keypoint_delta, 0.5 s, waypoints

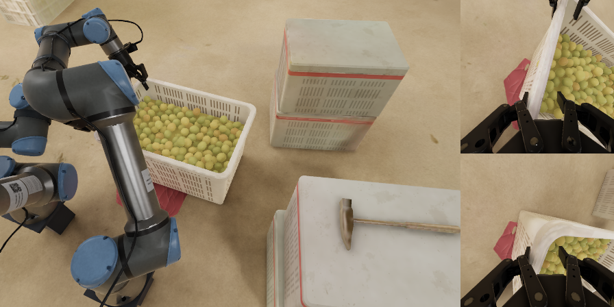R -374 796 883, 38 88 -27, 92 -40 -2, 56. L -452 791 671, 38 86 36, 92 -40 -2, 57. Camera 1073, 0 82 57, 100 0 0

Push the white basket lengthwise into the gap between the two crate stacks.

R498504500500500501500500501 L496505501495502500504499500
